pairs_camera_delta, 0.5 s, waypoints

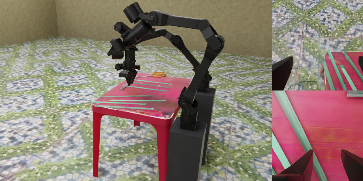R -32 -45 1308, 1 93 36, 35 -34 87, 35. L -96 -176 1008, -72 45 52, 39 -36 85, 86. Camera 518, 0 -93 -37

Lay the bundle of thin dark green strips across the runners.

R: position x=+6 y=+14 z=-37 rotation rx=+0.6 ry=-20.6 rz=-7.9 | L: position x=+0 y=+0 z=+0 rotation rx=+0.1 ry=+0.1 rz=+0.1
